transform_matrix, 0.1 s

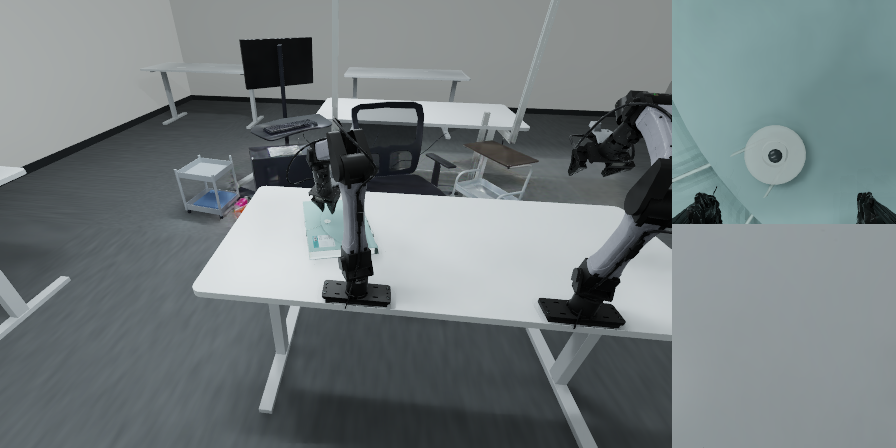R 277 -348 316, 48 2 -88, 3 -100 0, 94. L 327 440 99, 21 -8 -97, -37 -93 0, 41. Camera -690 295 715, 83 9 -55, 11 -99 0
right matrix: 0.878 0.028 0.477 0.277 0.023 -1.000 0.017 -0.348 0.478 -0.004 -0.879 0.316; gripper: 0.094
left matrix: 0.904 -0.370 0.214 0.327 -0.360 -0.929 -0.084 0.440 0.230 -0.001 -0.973 0.099; gripper: 0.041

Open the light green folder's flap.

left matrix: 0.904 -0.374 0.206 0.325 -0.362 -0.927 -0.095 0.440 0.227 0.011 -0.974 0.096; gripper: 0.040
